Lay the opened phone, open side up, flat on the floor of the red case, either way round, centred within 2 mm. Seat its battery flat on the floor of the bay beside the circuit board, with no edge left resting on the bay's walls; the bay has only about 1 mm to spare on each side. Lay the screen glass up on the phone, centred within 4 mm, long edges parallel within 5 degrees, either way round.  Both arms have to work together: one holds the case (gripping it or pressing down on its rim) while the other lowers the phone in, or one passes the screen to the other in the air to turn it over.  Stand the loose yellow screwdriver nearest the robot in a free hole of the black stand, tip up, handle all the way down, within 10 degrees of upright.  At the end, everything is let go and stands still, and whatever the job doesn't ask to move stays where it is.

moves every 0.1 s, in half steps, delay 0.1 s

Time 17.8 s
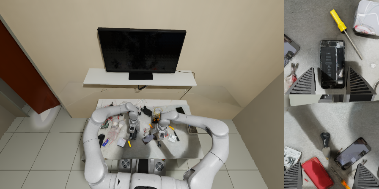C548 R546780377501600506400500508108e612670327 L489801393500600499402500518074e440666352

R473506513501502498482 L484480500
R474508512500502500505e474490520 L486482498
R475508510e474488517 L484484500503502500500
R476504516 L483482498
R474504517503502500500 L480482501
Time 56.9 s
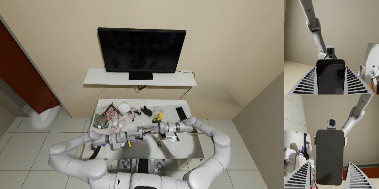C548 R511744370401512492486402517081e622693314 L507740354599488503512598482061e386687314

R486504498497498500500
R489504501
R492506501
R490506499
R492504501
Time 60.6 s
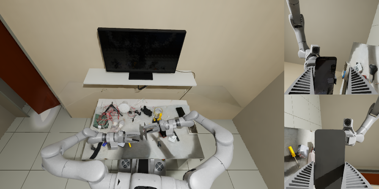C548 R514745371407534489465407510063e622683316 L502744354600509502492597475080e383677308

R507482501516492469490 L491460519503502548500e495416454
R506480505516492469490 L490462515504504554500e495424451
R508482507515492468490 L488462511502504555500e495434454
R508484507515490468490 L488460508502506555500e496446459
R506486505516490469490 L489462506502504552500e496458465
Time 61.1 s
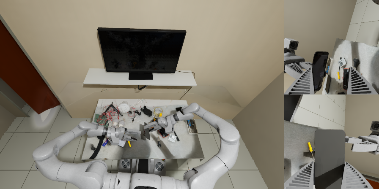C548 R517743372421561488439421497063e620667316 L500743356592539500463589472080e383665303

R505488504518492468490 L489472506502502547493e503446481
R506486505516492466490 L492480503500502543493
R506484505515492468490 L492490503500502540486
R507488504515492468490 L490500502497502540486
R507490504516490466490 L487504499496502541486
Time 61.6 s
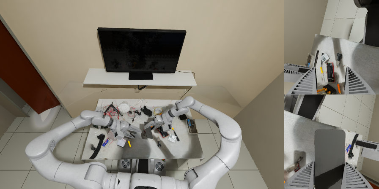C548 R520741373443582492420443483063e614651318 L499737357572569498433569472063e387647302

R507488504516490466490 L487508497496502541486e553426530
R506490502512494474490 L489508498496502531486e538458523
R504492501509496481490 L493510496496500523486
R502496501505498488490 L494508498497500513486
L496504499499500504486
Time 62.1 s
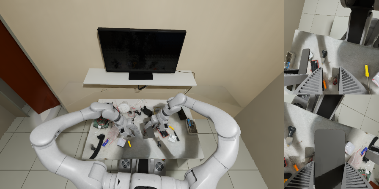C548 R521740374463593498410464474063e605638318 L497737357551586495417548471033e398632307

Re504506501 L498502499500500500486
Re507508501 L500500500500500500487
R497498497 L500502500500500500493
hold
hold
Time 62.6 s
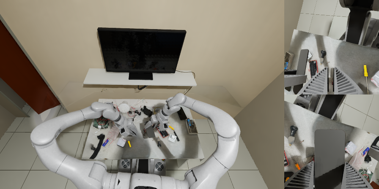C548 R522739374464593499410466474063e605638318 L497738357551586495417547471011e399631308

hold
hold
hold
R508514509e496508507
R528556535500500494490e482518527
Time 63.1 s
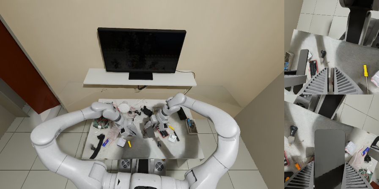C548 R521740374464593499410465474063e604639320 L496738357550586495417547471011e399631308

R560612565499500483490e462534552
R585660579498496475490e442554572
R599686578499488470490e430572577
R604688567499482467490e424586575
R593672555499476467490e422594565
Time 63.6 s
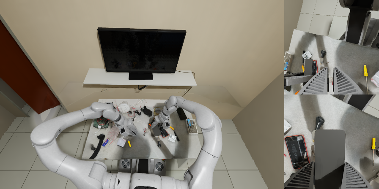C548 R541772392482598498407483468063e593650332 L497738357550586495417547471011e399631308

R572646539500472473490e427590550
R547610525500476479490e441574534
R524566515499484486490e462550520
R508528507500492494490e482524508
R506508500
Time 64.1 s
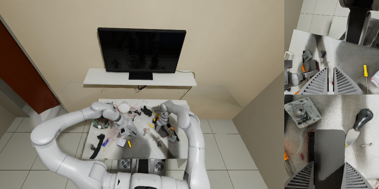C548 R554799400501600497412499452063e580667342 L496738357550586495417547471011e399631308

R506502500
R506500502
R507500504
R507500504
R503500503
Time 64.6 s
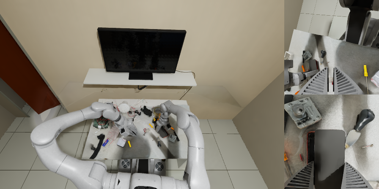C548 R554800400502600497413500452063e579668342 L496738357550586495417547471011e399631308

hold
hold
R509506508
R514512515
R509510508
R507510504
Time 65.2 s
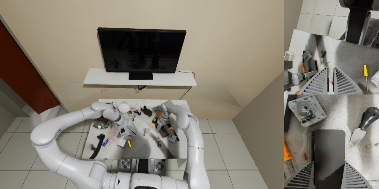C548 R556801402502600497413500451063e579669343 L496738357550586495417547471011e399631308

R510510506
R510510504
R508508499
R507508498
R504512498e502522501
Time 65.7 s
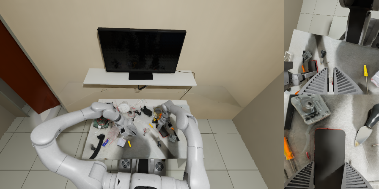C548 R558803404502600498413500451063e579672343 L496738357550586495417547471011e399631308

R503510497e503522500
R501508493
R502508494
R498504496
R497502497
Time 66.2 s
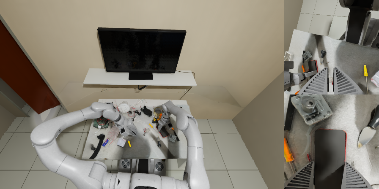C548 R559805404502600497413500451063e580675343 L496738357550586495417547471011e399631308

hold
hold
R495500496
R495500496
hold
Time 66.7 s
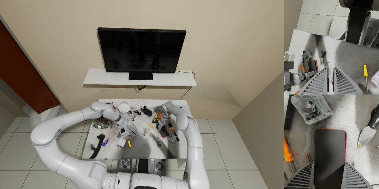C548 R559805404502600497413500451063e579675343 L496738357550586495417547471011e399631308

hold
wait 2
R500500500498500499514
R500500500498500499513
R500500500500500500509
hold
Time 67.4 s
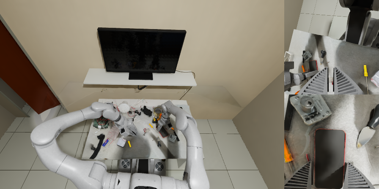C548 R559805404503600496413500451073e579676343 L496738357550586495417547471011e399631308

hold
R499496507
R499478504
R502458501
R521442497500516500500
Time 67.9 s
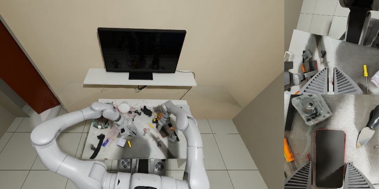C548 R559803404503600497413501451074e580674343 L496738357550586495417547471011e399631308

R538432493500530500500
R551436494500532500500
R552442495500532500500
R556448493498534499500
R555450492498534499500
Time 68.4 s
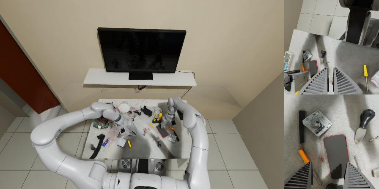C548 R568789403501600496403500474074e587664340 L496738357550586495417547471011e399631308

R553450494500532497500
R553450494501532498500
R552450492500532500500e539478476
R551450494500534500500e542486476
R538462493499526502500
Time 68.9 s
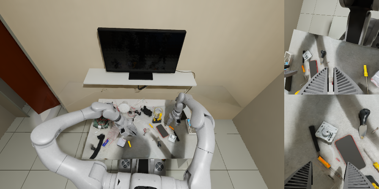C548 R581777401501600496400501504074e594657335 L496738357550586495417547471011e399631308

R531470495500518500500
R520484496500510500500
R507494498e510504495
Re507508498
hold
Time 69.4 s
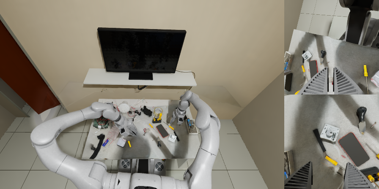C548 R586771400500600496401500515074e599655332 L496738357550586495417547471011e399631308

R501504498
R501504498
hold
hold
hold
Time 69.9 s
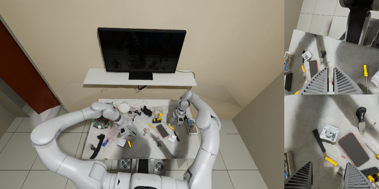C548 R586772400500600496401500516074e599656332 L496738357550586495417547471011e399631309

L496506510e503500505
L488528535500496503500e511506523
L475560565500492503500e520514547
L462594586499490504500e529526568
L448626590498492506500e537542585
L442650582498494509500e542558592
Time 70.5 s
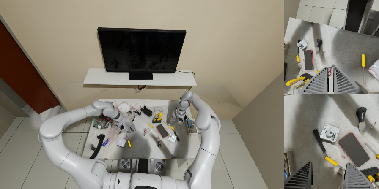C548 R586772400500600496401500515074e599656332 L490752373549587499418546466011e403635318

L435666565496498510500e544572592
L436670543494500510500e544582586
L439664521492502509500e542588574
L449646503492504509500e537582558
L463614491493506508500e530568542
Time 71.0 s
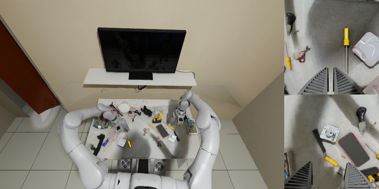C548 R586772400500600496401500516074e599656332 L474791388542591499415539464011e413652338

L481570486496504505500e519542524
L495528490e508518509
L498506499
hold
L500498506
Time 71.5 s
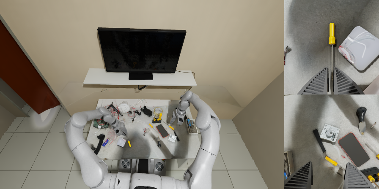C548 R586772400500600496401500516074e599656332 L471803386539592495413535465011e416660343

L502498504
L502498504
hold
hold
hold
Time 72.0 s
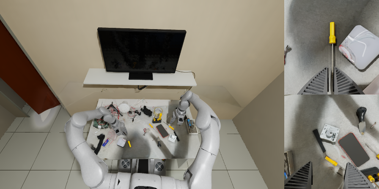C548 R586772400500600496401500516074e599656332 L471803386539592496413535465011e416660343

hold
L500508500
L501518498
L501520498
L500516500500498500500
L500510500
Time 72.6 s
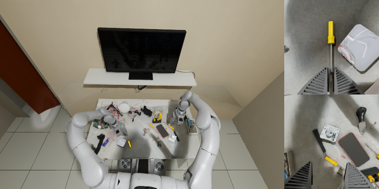C548 R586772400500600496401500516074e599656332 L471806386539592495413535465011e417662344

L502506501
hold
hold
hold
hold
L500500500500500500488
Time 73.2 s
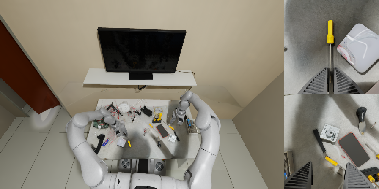C548 R586772400500600496401500516074e599656332 L471807386539592496413535464011e417663344

L500500500500500500488
hold
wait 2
L500478500
L500456500
L523432507511504502498
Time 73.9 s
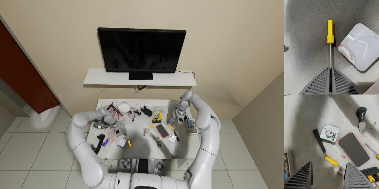C548 R586772400500600496401500516074e599656332 L471805387539592496413535464002e417660343

L546422511523508507498
L560422523530508511498
L561430524533508511498
L562438523535510512498
L564440521534510513498
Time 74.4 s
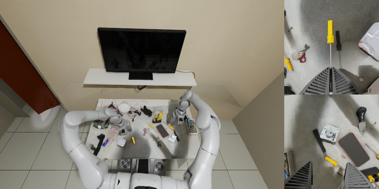C548 R586772400500600496401500516074e599656332 L483789391532594514409535478002e415646337

L565442520534510513498
L564446518534510513498
L562448517532510512498
L562450517532510512498
L562452517532510512498
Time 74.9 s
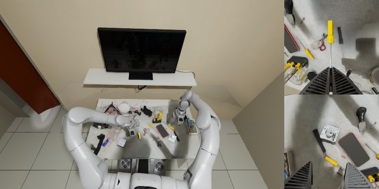C548 R586772400500600496401500516074e599656332 L499775397524589540404528495002e425637336

L563454516532512512498
L562456514532512515498
L562458511532510515498
L565458511531510514498
L565460511531510514498
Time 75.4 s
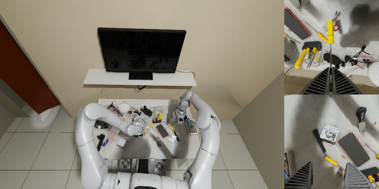C548 R586772400500600496401500516074e599656332 L515762403519575563402517510002e445632338

L565458514532512512498
L563456516532512512498
L565454517534510513498
L566450518534510513498
L556462512526510512498
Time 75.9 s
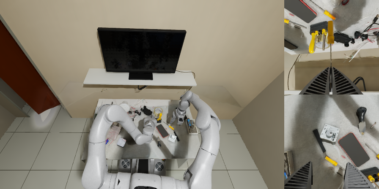C548 R586772400500600496401500516074e599656332 L531750408518557580402501521002e470632336

L542470510519506509498
L522484506510504504498
L507492501
L497498500
L496500502
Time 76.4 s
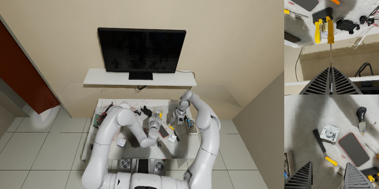C548 R586772400500600496401500516074e599656332 L538745410519548586403495525002e481634331

L496500502
L496500502
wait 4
L506506505e505508504
L521522518e507528517
L538544536498500499498e509554532
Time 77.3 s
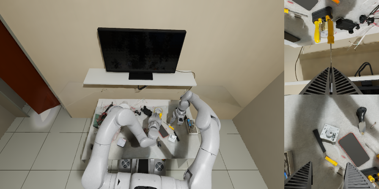C548 R586772400500600496401500516074e599656332 L539745411519547586403495525002e482635332

L541566547e510576540
L541580554e511590542
L532588555e512596537
L523586547e511592530
L514572533499498502498e508578521
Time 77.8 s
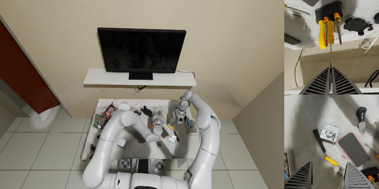C548 R586772400500600496401500516074e599656332 L549760425520547586403495525002e484652341

L504550520e506552511
L500528506e505526504
L500510500
L501504498
hold
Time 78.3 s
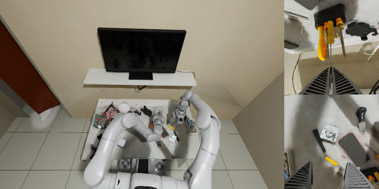C548 R586772400500600496401500516074e599656332 L550768428519547586403495524002e485662343

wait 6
L498506509
L498512517502498501498
L497510516
L498512509
L496512507e488514511
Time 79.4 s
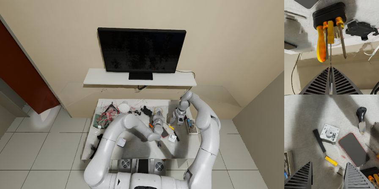C548 R586772400500600496401500515074e599656332 L550769431518547586403494523002e485664343

L496512505e485514511
L493512505
L498508506
L500506506
L500506506
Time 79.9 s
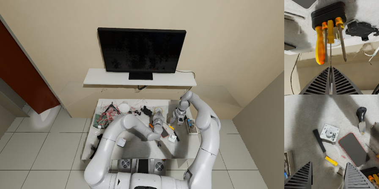C548 R586772400500600496401500515074e599656332 L550771432518547587403494524002e484667345

L503504508
L502506504
L501506498501500498498e491514508
L498504493505502497498e491520508
L489506491507500495498
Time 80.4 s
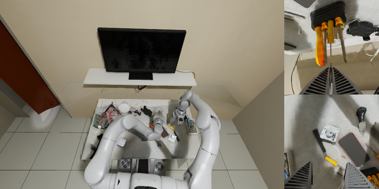C548 R586772400500600496401500515074e599656332 L551772433519545587403494524002e484669345

L488504489508500494498
L494502489507500495498
L495502490505500494498
L497500492505500494498
L495502493
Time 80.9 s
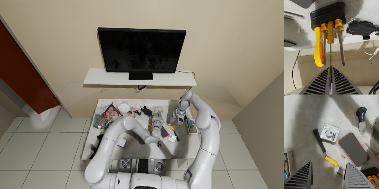C548 R586772400500600496401500515074e599656332 L549772431521539590403496524002e484673345

L497502492504500498498
L495502493505500497498
L498504493
L497502495503500497498
L495500496505500497498
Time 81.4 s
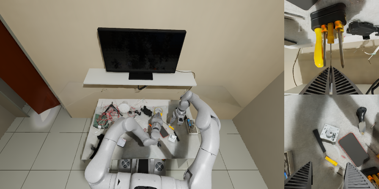C548 R586772400500600496401500515074e599656332 L549772430522536591403497525002e485675345

L495500496
L498500496503500497498
L497500497504500495498
L495502496
L497500495504498495498
